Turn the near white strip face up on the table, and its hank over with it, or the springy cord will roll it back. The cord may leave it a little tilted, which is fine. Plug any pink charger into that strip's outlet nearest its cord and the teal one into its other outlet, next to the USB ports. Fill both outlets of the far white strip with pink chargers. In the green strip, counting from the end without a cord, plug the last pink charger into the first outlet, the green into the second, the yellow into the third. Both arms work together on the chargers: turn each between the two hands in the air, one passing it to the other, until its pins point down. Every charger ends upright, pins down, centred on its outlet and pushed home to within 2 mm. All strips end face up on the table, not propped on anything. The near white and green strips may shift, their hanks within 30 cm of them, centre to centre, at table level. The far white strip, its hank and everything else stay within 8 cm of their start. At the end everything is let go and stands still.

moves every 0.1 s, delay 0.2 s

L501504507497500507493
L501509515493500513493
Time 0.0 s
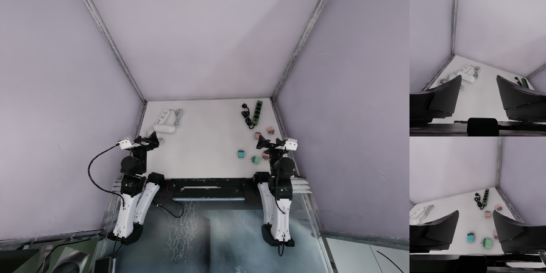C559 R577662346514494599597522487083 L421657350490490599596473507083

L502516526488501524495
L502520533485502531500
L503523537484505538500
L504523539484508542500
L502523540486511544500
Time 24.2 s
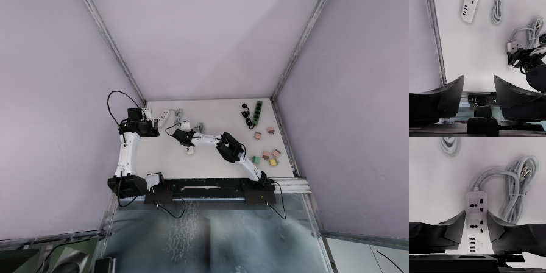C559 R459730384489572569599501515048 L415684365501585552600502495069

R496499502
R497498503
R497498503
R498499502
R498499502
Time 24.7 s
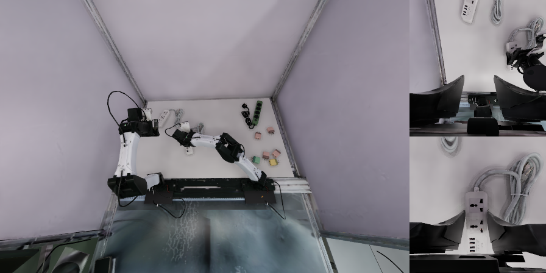C559 R458731384488572569599502515048 L415684365501585552600502495069

hold
hold
hold
R502501499
R502501499
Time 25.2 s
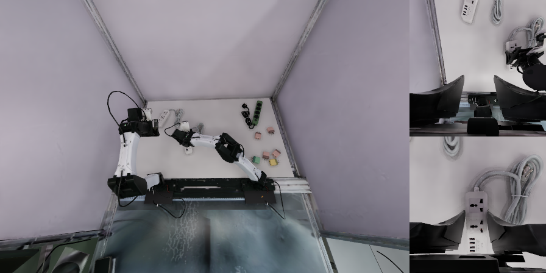C559 R457730385488571570599503514048 L415684365501585552600502495069

R502501499
R502501499
R502501499
R502501499
R502501499
R502501499
R501501499
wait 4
R501500500500500500521
R501500500500500500521
R501500500500500500519
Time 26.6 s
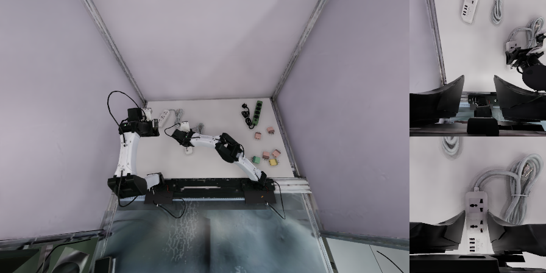C559 R457730384489571569599502514049 L415684365501585552600502495069

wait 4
R501493500
R501486500
R501473500
R501459500
R502445503
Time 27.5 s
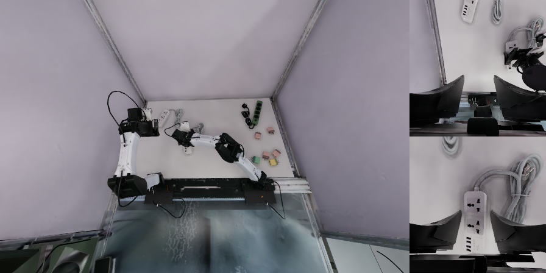C559 R457730384489571569599501514068 L415684365501585552600502495069

R505438505
R524446517499503500491
R540455528498505499491
R561468541496509497493
R575479548494510496500
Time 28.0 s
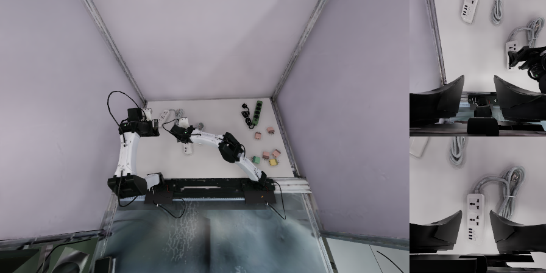C559 R458718386490571569599501513063 L415684365501585552600502495069

R581486543492509496500
R581491535491508496500
R579492527491507497500
R577491523492506498500
R578491518492506499500
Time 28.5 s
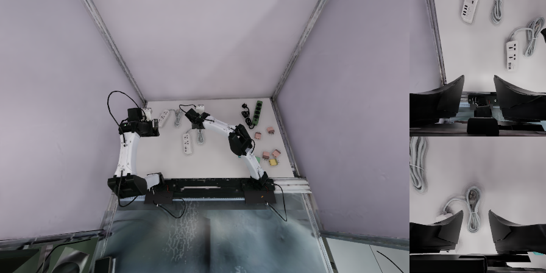C559 R487714405506575565600496495060 L415684365501585552600502495069

R580490515492506500500
R581490511492507501500
R581491506492507501500
R581492500491507502500
R581494494491507502500
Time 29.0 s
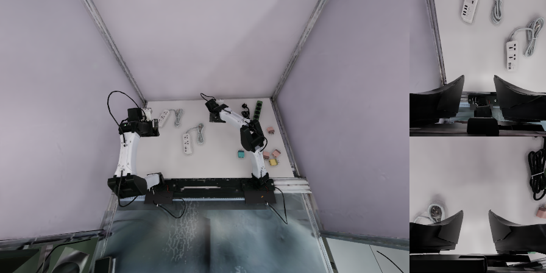C559 R520714415518581556598492480060 L415684365501585552600502495069

R580495488491507503500
R580496483491507503500
R578496477492507504500
R576496473492508505500
R574497466492508505500
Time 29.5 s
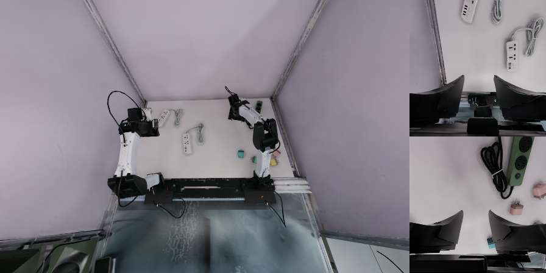C559 R555714414526586544593490464060 L415684365501585552600502495069

R571497463493508506500
R567500455493508507500
R564501450493508508500
R559502445494509509500
R555502442494509509500
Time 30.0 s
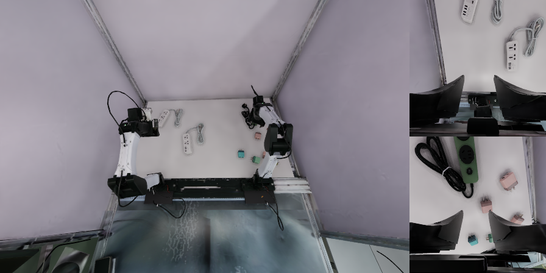C559 R587714402530590531585490448060 L415684365501585552600502495069

R549504437495510510500
R544505433496510511500
R535506433497510511500
R527506434498509511500
R516505444499507511500
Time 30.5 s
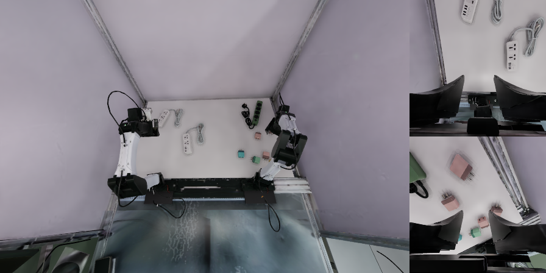C559 R612716379528594519573492432060 L415684365501585552600502495069

R509505452500505510500
R501503471501501508500
R495502485501498506500
R492500497501496505500
R492500499501496505500
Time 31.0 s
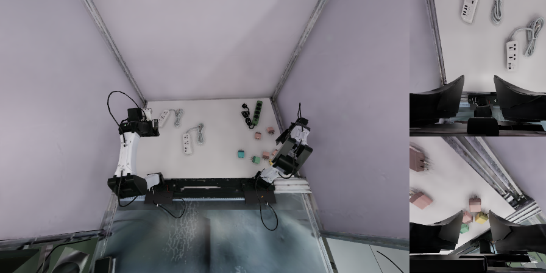C559 R622718359524596513562496422060 L415684365501585552600502495069

R492500499501497504500
R492500499501497504500
R493500499501498504500
R495500498500499503500
R497499499
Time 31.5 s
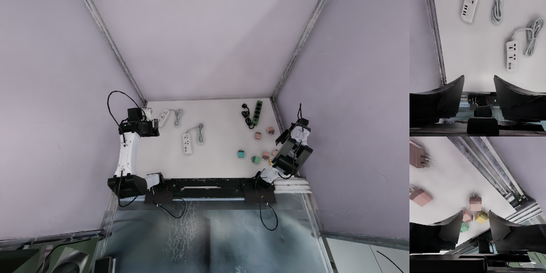C559 R621718359521597515564498424060 L415684365501585552600502495069

hold
hold
R502499500
R502499500
R502499501
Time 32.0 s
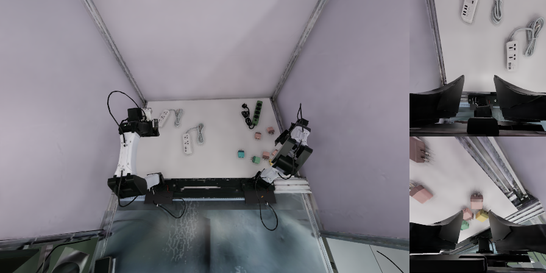C559 R619718358518597514565499424060 L415684365501585552600502495069

R502499501
R502499501
R502499501
R501499501
R501499502
R501499502
R501499502
R501499502
R501499502
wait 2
R502506502
R502513503501501499500
R503523504501502499500
R502531503
R500535501499503501500
R500533501499503501500
R500529501499503501500
R500525501
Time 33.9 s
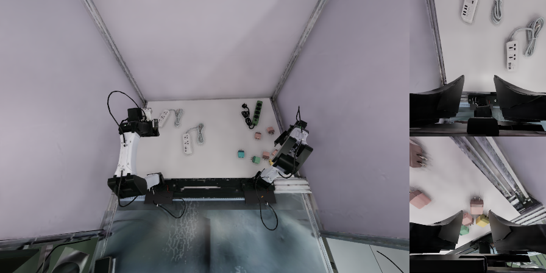C559 R620724359519597516564500424060 L415684365501585552600502495069

R499523500
R498521498
R497521497
R497521497
R497522496498501501500
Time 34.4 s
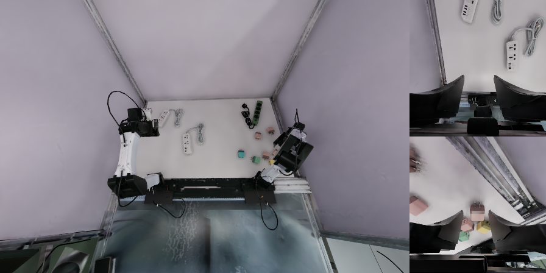C559 R621728361520596517563500423060 L415684365501585552600502495069

R496519496497501501500
R496516495497501501500
R497513496497501501500
R497513495497502501500
R496513495497501501500
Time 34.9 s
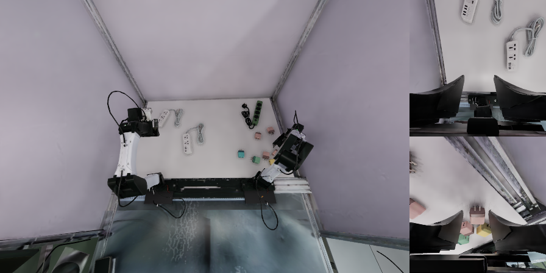C559 R621731361520596517563501423060 L415684365501585552600502495069

R496512495497501502500
R496511495497501502500
R498507496
R499503498
hold
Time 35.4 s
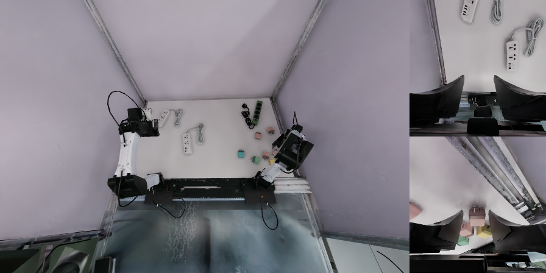C559 R621734360519597515563500422060 L415684365501585552600502495069

hold
hold
R500499500500500500467 L508501508502498498492
R500499500500500500467 L516502516504496497492
R500499500500500500477 L532503529508493494494
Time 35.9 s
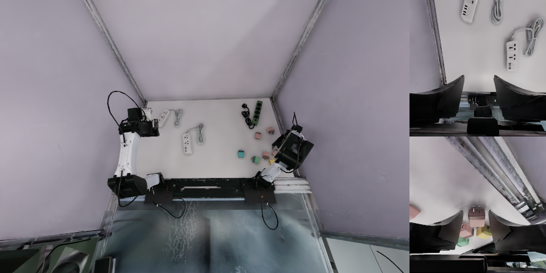C559 R621734360519597515562500422055 L415684365501585552600502495068

R500499500500500500488 L544505539512489491500
R500499500500500500488 L555503545516485487500
R500499500500500500488 L561499548519482484500
R500491500 L566494545521481480500
R500483500 L569490542522480477500
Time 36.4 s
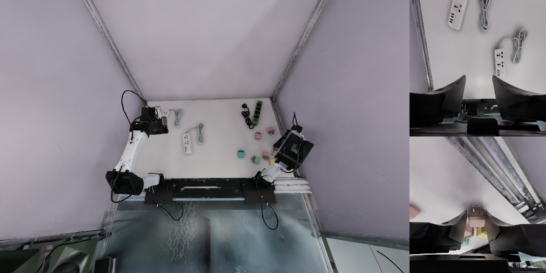C559 R621734360519597515562500422040 L431688373505582557600496498062

R499467500 L571487533521481473500
R501451501 L573484528521481470500
R495443512504501500490 L571482520519483468500
R487445520505501502490 L568480515517484468500
R466460535506502509490 L555480511515485471500
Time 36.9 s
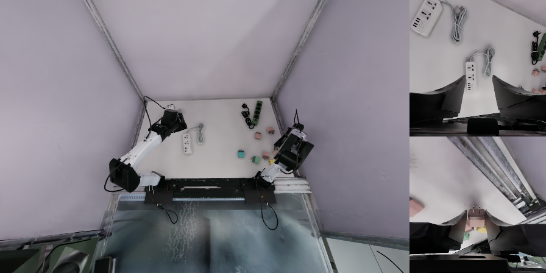C559 R621728360519597514562499421040 L460690382514568572596472507062

R450472547506503515490 L545480509512487474500
R437480554507505520490 L525483509509489481500
R431485557506507523490 L511486510507491487500
R426486553505509524490 L502489509505493492500
R423484550504510525490 L499493507504495495500
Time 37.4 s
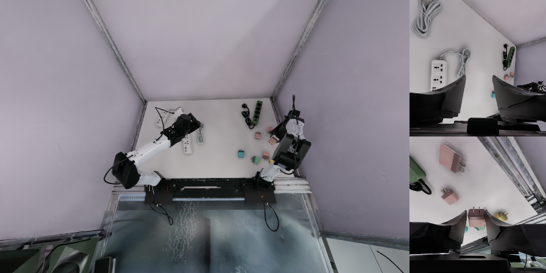C559 R609714376511597522562511422040 L481687383523554581584446511062

R420482545502510525490 L499494505503496497500
R417481541500510525490 L499495505503496498500
R415481535497509525490 L499496504502497498500
R412480530495509525490 L499497503
R410480522492509525490
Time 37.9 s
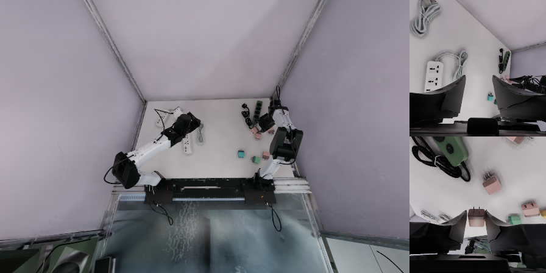C559 R580710395489596526552528419040 L481685385522550584581442514062

R409479516490509525490
R409480509488508524490
R408479504486508523490
R408479498484508522490
R408479493482507521490
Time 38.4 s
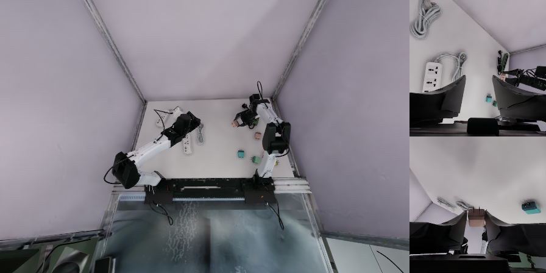C559 R547706404468593520540532414040 L481684386522549584580441514062

R410480485480507520490
R411480480478506518490
R418481476477506516490
R423481474477505514490
R436483474479505512490
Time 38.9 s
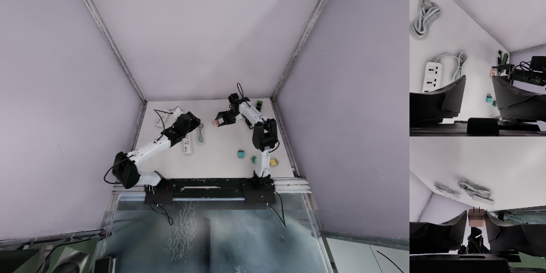C559 R513702401452587506530523408040 L481684386522549584580441514062

R446484475480504510490
R466487482485504508490
R481488489489503506490
R493491495492502505490
R497491497495501504490
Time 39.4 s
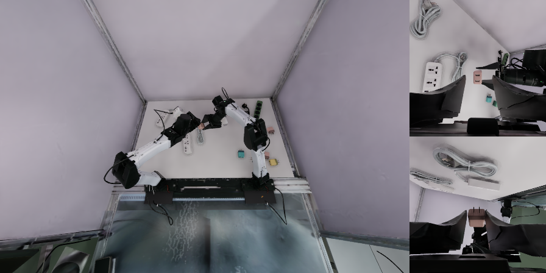C559 R491700393444583492526508404040 L481684386522549584580441514062

R497491497496500504490
R498491498496500504490
R498492498497500504490
R499495499498500503490
hold
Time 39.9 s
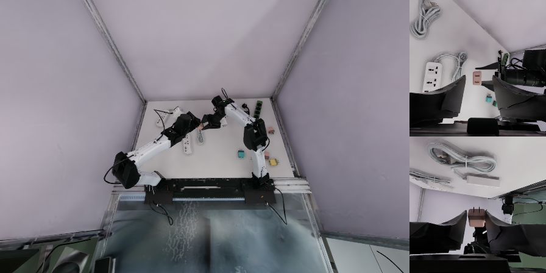C559 R490698392442581490524505403040 L481684386522549584580441514062

hold
hold
hold
hold
hold
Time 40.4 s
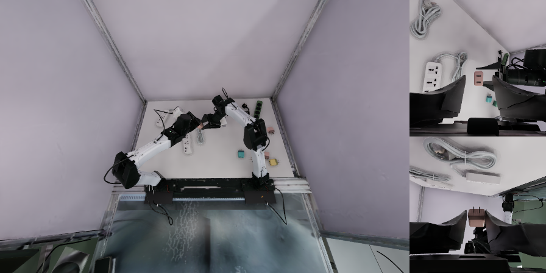C559 R490697392440579488524504403040 L481684386522549584580441514062

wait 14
L503503500
L506506500501500501500
L509510501
L511511502
L509506504
L507502506504498499500
L506499507504497498500
L506499507504497498500
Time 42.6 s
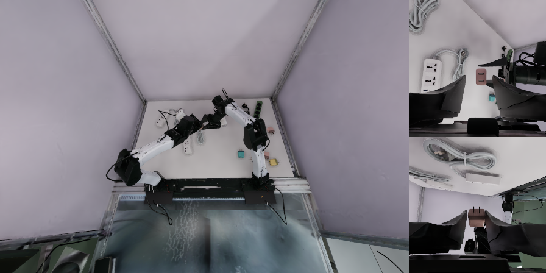C559 R490698392441580488524504403040 L484690385522553582582444514062

L506500506504497498500
L506499506504498498500
L506499506504498498500
L504497506504497498500
L502496505503497498500
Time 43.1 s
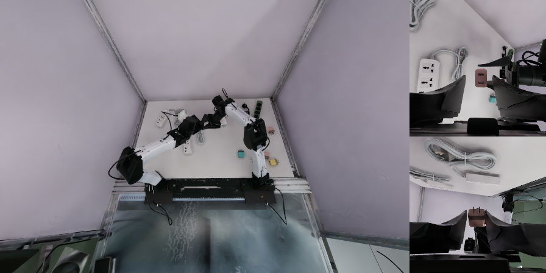C559 R490698392441580488524504403040 L486693386522552582582444513062

L501494504503497498500
L500494504503497498500
L500494504503497498500
L500494504503498498500
L500494503503498499500
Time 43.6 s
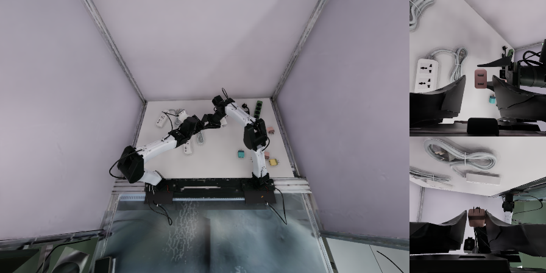C559 R490698392441580488524504403040 L487693386522552583582444513062

L501496502
L500498501
hold
hold
hold
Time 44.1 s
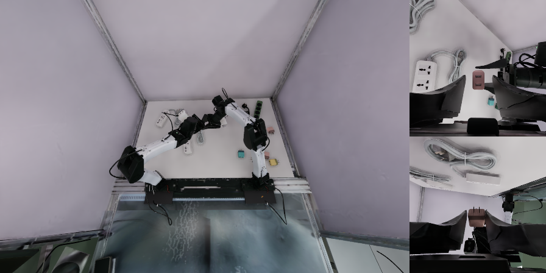C559 R490698392441580489524504403040 L487692387521549584581442513062

hold
L500501499500500500460
L500501499500500500460
L500501499500500500460
L500500500500500500484
